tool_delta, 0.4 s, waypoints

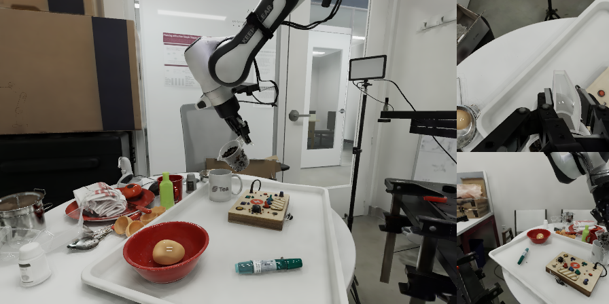R 57 109 793, 46 82 35, 42 15 -89, 26. Camera 322, 0 19 98, 100 0 0

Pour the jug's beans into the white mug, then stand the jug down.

R495453514515529468474
